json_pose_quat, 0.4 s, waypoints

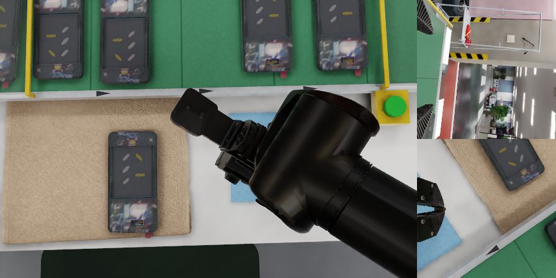R 412 -215 55, 13 21 -97, 84 -54 0, 4. L 497 362 165, 100 9 -4, 9 -99 8, 95. Camera 341 -201 840, 12 2 -99, -2 -100 -3
{"right": {"position": [0.412, -0.215, 0.055], "rotation": [0.061, -0.870, -0.478, -0.106], "gripper": 0.004}, "left": {"position": [0.497, 0.362, 0.165], "rotation": [0.004, -0.718, -0.059, -0.694], "gripper": 0.095}}

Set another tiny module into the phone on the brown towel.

{"right": {"position": [0.326, -0.100, 0.061], "rotation": [0.082, -0.754, -0.645, -0.093], "gripper": 0.000}}
